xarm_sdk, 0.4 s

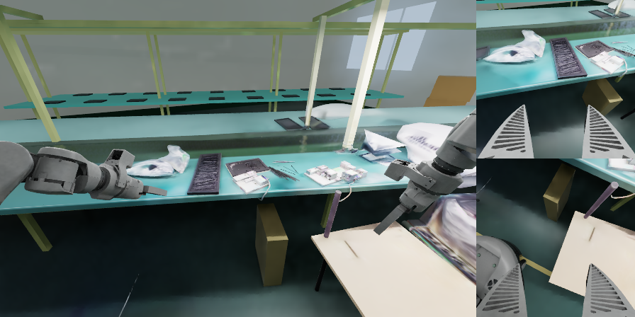R 498 -472 164, 20 12 -97, 53 -85 0, 119. L 605 339 223, 71 -10 -69, -14 -99 0, 109. Base. Camera 38 24 643, 89 -1 -45, -2 -100 -1
right.set_servo_cartesian([498.0, -472.0, 163.7, 179.8, -13.1, 31.9])
right.set_gripper_position(841)
left.set_servo_cartesian([605.2, 339.0, 223.3, 179.9, -46.0, -7.9])
left.set_gripper_position(770)
base.move(0.0, 0.0, 0.0)

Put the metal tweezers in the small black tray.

right.set_servo_cartesian([497.9, -471.8, 163.7, 179.7, -13.1, 31.8])
left.set_servo_cartesian([605.1, 339.1, 223.4, 179.9, -46.0, -8.0])
left.set_gripper_position(769)
base.move(16.9, 7.6, 0.2)
